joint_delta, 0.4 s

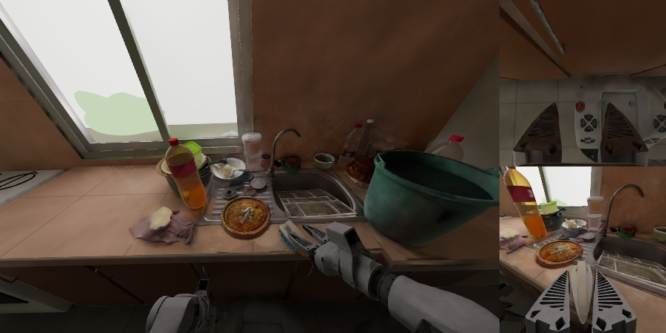R joints -113 -15 11 -167 7 -42 20, 347 -125 76, 77 40 -50, 46 -89 -1, 61. L joints 88 0 0 -123 0 75 1, 198 228 -304, 17 0 -98, 0 -100 0, 119. Base. Camera 50 28 556, 84 4 -55, 2 -100 -3

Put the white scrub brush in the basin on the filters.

R532477475536504504471457 B500500500
